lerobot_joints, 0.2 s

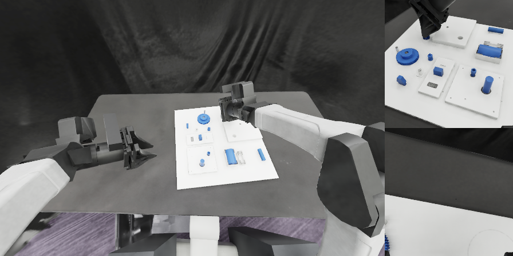R joints 13 127 92 -8 0 0, 547 -119 31, 71 18 -68, 23 -97 -1, 32. L joints 11 89 61 -35 61 61, 344 182 130, 37 -82 -43, -91 -41 0, 35. Camera 157 37 547, 54 1 -84, -4 -100 -4
{"right_j1.pos": 13.3, "right_j2.pos": 126.9, "right_j3.pos": 92.3, "right_j4.pos": -8.5, "right_j5.pos": -0.4, "right_j6.pos": 0.2, "right_grip.pos": 43, "left_j1.pos": 10.5, "left_j2.pos": 89.0, "left_j3.pos": 60.8, "left_j4.pos": -35.3, "left_j5.pos": 61.3, "left_j6.pos": 60.6, "left_grip.pos": 47}

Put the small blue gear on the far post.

{"right_j1.pos": 13.5, "right_j2.pos": 126.9, "right_j3.pos": 92.2, "right_j4.pos": -8.1, "right_j5.pos": 0.0, "right_j6.pos": 0.1, "right_grip.pos": 43, "left_j1.pos": 10.5, "left_j2.pos": 89.0, "left_j3.pos": 60.8, "left_j4.pos": -35.3, "left_j5.pos": 61.3, "left_j6.pos": 60.6, "left_grip.pos": 47}
